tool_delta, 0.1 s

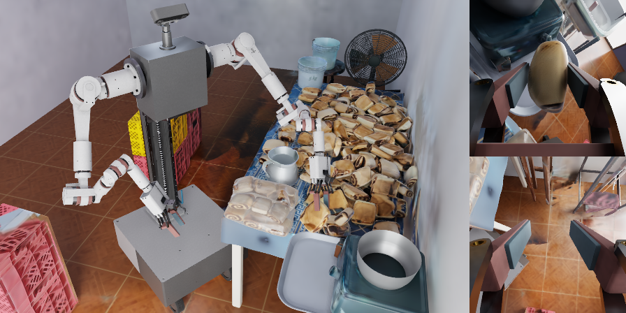R -201 1052 1080, 49 87 -10, -20 0 -98, 50. L 325 1026 1162, 2 75 -66, -77 -41 -49, 46. Base. Head 0 52. Camera 1324, 0 56 83, 100 0 0

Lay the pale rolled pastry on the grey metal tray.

R500500500500500500501 L500500500500500500496 B499500489 E500499
